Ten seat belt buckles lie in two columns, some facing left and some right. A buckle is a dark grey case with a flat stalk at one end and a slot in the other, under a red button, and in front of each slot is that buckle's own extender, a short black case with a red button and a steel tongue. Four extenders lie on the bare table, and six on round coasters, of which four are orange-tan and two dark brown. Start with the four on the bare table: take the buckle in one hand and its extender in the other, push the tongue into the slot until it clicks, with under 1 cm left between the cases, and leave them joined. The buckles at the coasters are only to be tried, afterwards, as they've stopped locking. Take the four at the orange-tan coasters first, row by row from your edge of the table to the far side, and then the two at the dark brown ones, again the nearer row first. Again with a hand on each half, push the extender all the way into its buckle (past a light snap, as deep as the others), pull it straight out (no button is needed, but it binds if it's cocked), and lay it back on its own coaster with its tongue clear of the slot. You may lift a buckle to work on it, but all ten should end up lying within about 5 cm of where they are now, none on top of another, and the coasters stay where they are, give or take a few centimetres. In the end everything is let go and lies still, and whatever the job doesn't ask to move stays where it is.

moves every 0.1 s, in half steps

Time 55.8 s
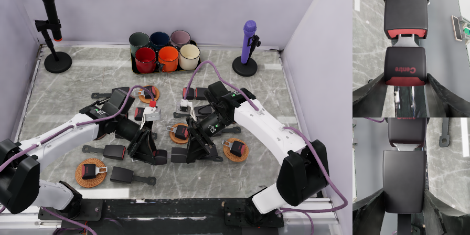C561 R517693324422550461505566575049 L495697323587534464493437423051

R487496510504498505490 L509486505499504496490
R491500507503498500490 L506490505496502498490
R495504506500500497490 L502496503493502501490
R498504507 L502496503494500502490
R496504508 L502496503494500502490
R496504508 L504496502494502502490
R496504508 L502496503494502502490
R496504508 L502496503494502502490
R496504508 L502496503494500502490
R496504508 L504496502494502502490
R496504508 L504496502494502502490
R496504508 L504496502494502502490
R496504508 L502496503494500502490
R496504508 L502496503494500502490
R496504508 L504496502494500502490
R496504508 L504496502494502502490
R496504508 L504496502494502502490
R501504507501500494490 L500500503492500503490
R505504509501500492490 L494502502491500505490
R502500506498500494490 L493498498488500507490
R500496503495500494490 L491492495486502508490
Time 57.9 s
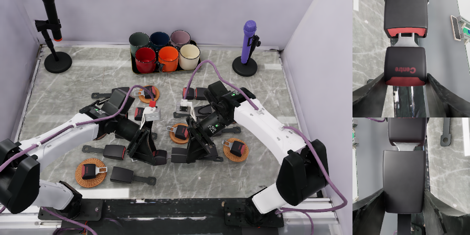C561 R517693324423549461505567574049 L495697323587534464493436423051

R495488496488502497490 L485480487476502511490
R490480490480502500490 L480470480470504513490
R484472482474502502490 L476462473462504517490
R482470476468502502490 L473458468458504517490
R480468475467502503490 L473456465457504516490
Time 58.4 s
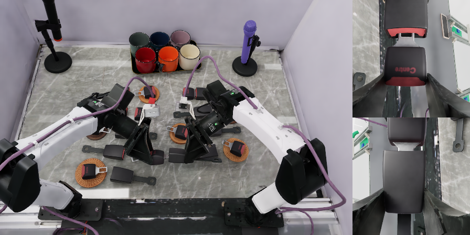C561 R515688322420541457503575566049 L493691320584535459496428431051

R480466475467504503490 L473454465455504514490
R484472479470504500490 L477462470461504512490
R488478484476502498490 L480470475465504510490
R488486491487500500490 L489480483474504505490
R486492498494500502490 L500486490478502502490
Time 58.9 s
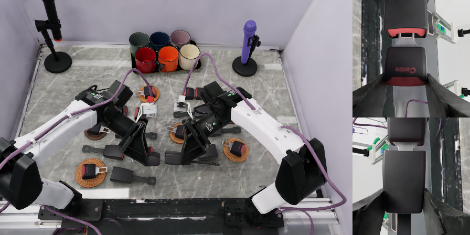C561 R512684318418532452501583555049 L490685317582533454498420439051

R479490506501498507490 L510484497485504494490
R473486511507496515490 L520478503492506486490
R463478514512492526490 L528468506497508477490
R453468518518490537490 L537460512502510466490
R449464519521488540490 L541454514503512462490
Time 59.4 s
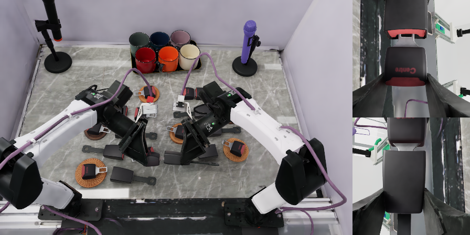C561 R512683318418532452501584554049 L490685317582533453498420440051

R446460519521486544490 L545450516505514458490
R448460518520486543490 L545450516505514458490
R448462518520488543490 L545450516505514458490
R449462516520488543490 L545450516505514458490
R449462516519488541490 L545448516508514458490
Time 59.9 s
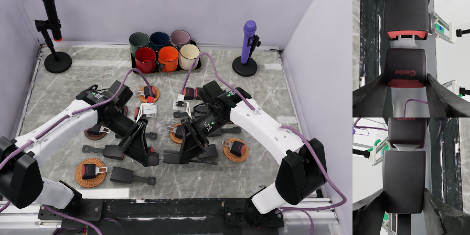C561 R511683319418531453500583555049 L490685317582533453499420441051

R451462515519486541490 L545448516508514458490
R454462513518486539490 L545448516508514458490
R463470508513488530490 L535456513504510466490
R472478504509492521490 L527462509499508473490
R480484503507494515490 L523468507498506478490
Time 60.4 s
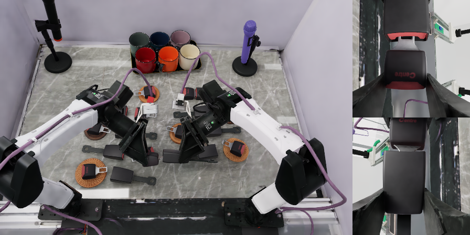C561 R511683319417530453498583556049 L490685317582533453498419441051

R480484503505494514490 L523470507497506480490
R483488501503494510490 L519474505495506484490
R489492499502496506490 L514478505493504488490
R493496498500496503490 L510482503491502492490
R498498497499498498490 L506486501489502496490
R502502496496500495490 L502490499487500500490
R502504496495500494490 L502490499487500500490
R502504496498500494490 L502490499487500500490
R500504497496500495490 L503490498489500499490
R500504497496500495490 L503490498489502499490
R500504497498500494490 L503490498489502499490
R500504497498500494490 L503490498489500499490
R500504497498500494490 L503490498489500499490
R500504497498500494490 L503490498489502499490
R500504497496500495490 L503490498489502499490
R500504497498500494490 L503490498489502499490
R500504497498500494490 L503490498489500499490
R500504497498500494490 L503490498489500499490
R500504497498500494490 L503490498489500499490
R500504497 L503490498489502499490
R501502494493496488490 L498490494486504505490
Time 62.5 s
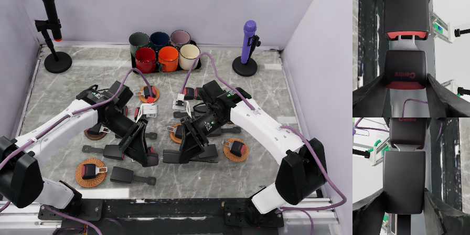C561 R511683319417530453499583555049 L490685316582533452499419442051

R501498492488492481490 L494488492481508512490
R501500494489492483490 L494488492481508512490
R502506493493494485490 L495496494483506511490
R502510493500494490490 L495502494488504507490
R504508495503496490490 L495500494489502506490
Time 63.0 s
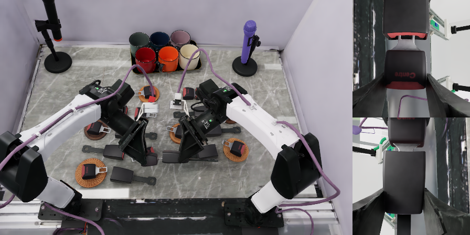C561 R510682319419530449500586551049 L489684316579533449499417444051

R503510498503496490490 L496500495489502506490
R503508498503498490490 L498500497489502506490
R504510499501498492490 L498500497489502506490
R504510499501498492490 L498502497491500505490
R504508499501498492490 L499500496492500503490
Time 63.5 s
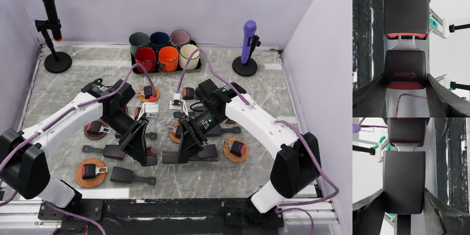C561 R510682318420531448500586551049 L489684316578533448500416446051

R504508499501500492490 L499500496494500502490
R504508499501500494490
R504506499
R504506499
R504504499 L498498497
R504504499 L499498498
R504504499 L499498496
R504504499 L499498496
R503504500 L499498496
R503504500 L499498498
R503504500 L499498498
R503504500 L499498498
R503504500 L499498496
R503504500 L499498496
R492500506505500504490 L509492505504500492490
R481494515510498513490 L521486514511500484490
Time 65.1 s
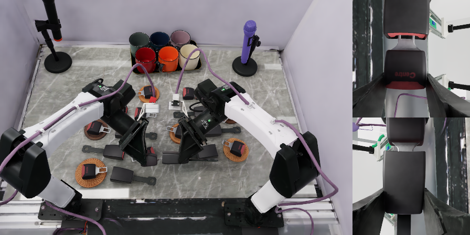C561 R510682318421533448502586551049 L489684316578533447500415447051

R473490518512496519490 L529480518512502476490
R466484518515494526490 L536472523516504468490
R463482518515494529490 L538468523517504464490
R461478518516494531490 L542464525519504460490
R461478518516494531490 L540464525519504460490
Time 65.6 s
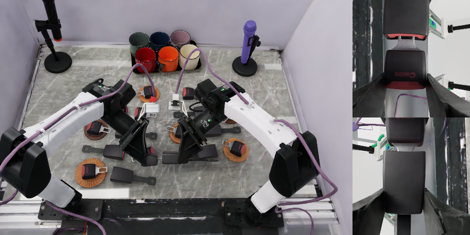C561 R510682318421533448502586551049 L489684316578533447501415448051

R461478518516494531490 L540464525519504460490
R461478518516494531490 L540464525519504460490
R461478518516494531490 L540464525519504460490
R461478518516494531490 L540464525519504460490
R461478518516494531490 L540464525518504461490
R468482517514496525490 L533470520516504468490
R474486515513496520490 L526476518515502473490
R478488514511498517490 L522480516513502477490
R478488514511498517490 L522480516511502479490
R481490512510498513490 L518484514511502481490
R486494511507498509490 L514488512509500485490
R490496510508500507490 L510492510508500491490
R495500509505500504490 L506496508506500495490
R493500511507500502490 L506496508506500495490
R493500511508500504490 L506496508506500495490
R493500511508500504490 L506496508506500495490
R493500511508500504490 L506496508506498495490
R493500511508500504490 L506496508506500495490
R493500511508500504490 L507496509506500495490
R493500511506500505490 L506498508508500494490
R493498511505500504490 L506496508506500495490
R495498509505500504490 L506496508506500495490
R493498508 L506496508506500495490
R493498508 L505496506505500494490
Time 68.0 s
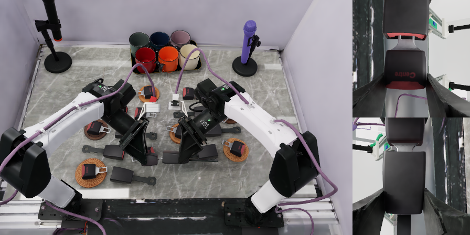C561 R510683319422534448503585552049 L489684316578533448501415447051

R493498508 L505496506504500495490
R493498508 L505496506504500495490
R493498508 L505496506504500495490
R493498508 L505494506504500495490
R493498508 L506496505504500495490
R493498508 L506496505504500495490
R493498508 L506496505504500495490
R488494507505500509490 L512490509507500489490
R482492509505498514490 L516486511508500484490
R474486512509496521490 L524480514510502477490
R467482513511496527490 L531472517514504469490
R464478515512494529490 L533468517514504466490
R461476515513494533490 L537466519516506462490
R461476515513494533490 L535466519515506463490
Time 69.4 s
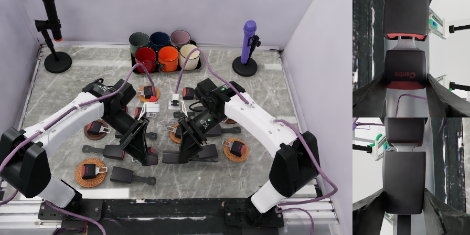C561 R510683319422534448503585553049 L489684317578534448501415447051

R461476515513494533490 L535466519515506463490
R461476515513494533490 L536466517515506463490
R461476515513494533490 L536466517515506463490
R463476514512494531490 L536466517515506463490
R463476514512494531490 L535466519515506463490
R469480512510496525490 L528472514512504470490
R475484510509496521490 L523476513510504477490
R479486509506498518490 L519480511508502481490
R479486509506498518490 L517480509508502481490
R483490508507498515490 L513484507506502485490
R486492505504498512490 L509488505504502489490
R491496505503500508490 L505492504502500493490
R495498504501500504490 L502494503502500496490
R494498505 L502494503
R492496503 L504494502
R492496503502500506490 L504494502
R494496505502500506490 L504494502
R494496505502500506490 L504494502
R492496503502500506490 L502494503
R492496503502500506490 L504494502
R492496503502500506490 L504494502
R492496503502500506490 L504494502
R492496503502500506490 L504494502
R492496503502500506490 L502494503
R492496503502500506490 L504494502
R492496503502500506490 L504494502
R501504502505500504490 L503502500505500496490
R508512501510500500490 L503512500509500498490
R521526501520498500490 L517526502520500500490
R534536502528498501490 L528536501530498500490
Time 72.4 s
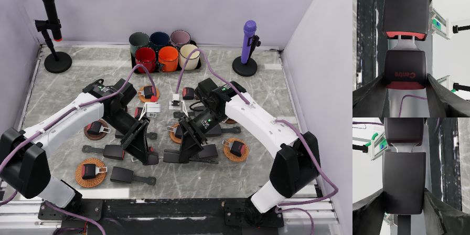C561 R512684319422537450503583556049 L490686317578536449501418443051

R544548499537496502490 L540548499537498499490
R550554502544496504490 L545552503541496501490
R552560508546496505490 L549558508542494503490
R553564512548498503490 L550562512544492504490
R551566516550498502490 L549564518546490505490
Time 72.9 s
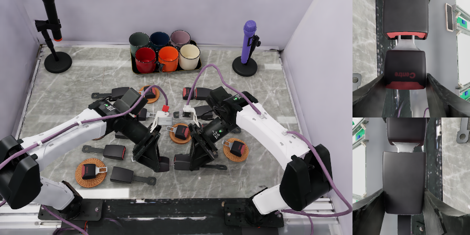C561 R520692318422546457501570572049 L499695316578545457498432426051

R549568518551496504490 L549564518548488506490
R550568519554496504490 L547566519549488505490
R550568519554496504490 L547566519551486504490
R550568522554496504490 L547566522552486502490
R551568524555496503490 L548568523552486502490
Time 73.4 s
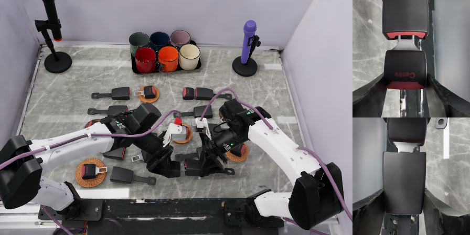C561 R529703317422554468498549587049 L508705316578555470499453412051

R550570525554496501490 L547570525552486502490
R552574525554496501490 L548574526551486504490
R552576525556496500490 L548576526551486504490
R552574528556496500490 L549574528552486502490
R549572528556496500490 L546572527554486501490
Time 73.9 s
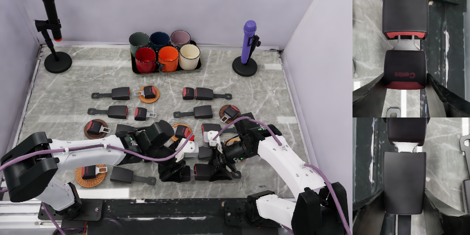C561 R538715318421559481497526596049 L517717316577562486502475403051

R549568528554494501490 L545570529556486500490
R538566526547494502490 L534568527548488500490
R528566526540494502490 L524566527541488501490
R517566525531494501490 L510566525530490502490
R508566524523496500490 L501566524522492503490
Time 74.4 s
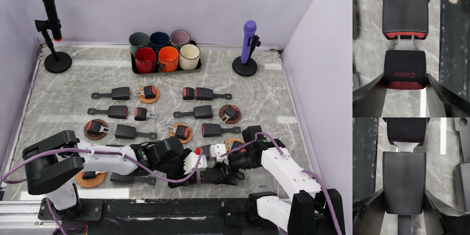C561 R544727319422561491494508600049 L523729318576565498504492400051

R505548519516498501490 L499548521520492503490
R503540518514500502490 L496540518517492502490
R502536516512502503490 L496536518517492502490
R501538512510502503490 L494536515515494503490
R502536509507502502490 L495534514515494503490
